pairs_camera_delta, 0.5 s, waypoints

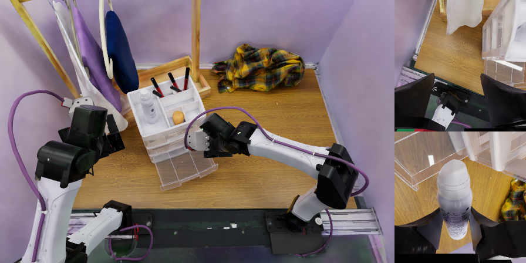R 88 45 924, -24 8 97, -4 -100 7, 43. L -280 39 724, -27 -21 94, 92 -33 19, 84. Camera 958, 0 -50 -87

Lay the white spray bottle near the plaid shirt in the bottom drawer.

R: position x=-67 y=+21 z=-4 rotation rx=-3.0 ry=+3.3 rz=-9.9 grip=-14 | L: position x=+0 y=-1 z=+0 rotation rx=-0.2 ry=+0.1 rz=+0.0 grip=+1
